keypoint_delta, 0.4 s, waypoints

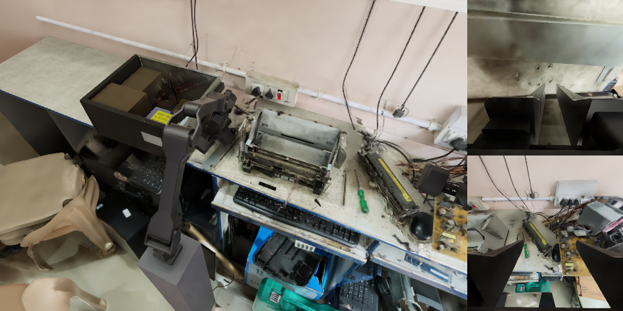R 511 548 356, 33 63 70, 90 2 -44, 86. L -105 822 739, -30 94 16, -50 -1 -86, 18. Camera 844, 0 78 63, 100 1 0

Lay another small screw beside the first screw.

R500500500 L500512500501500503497501495
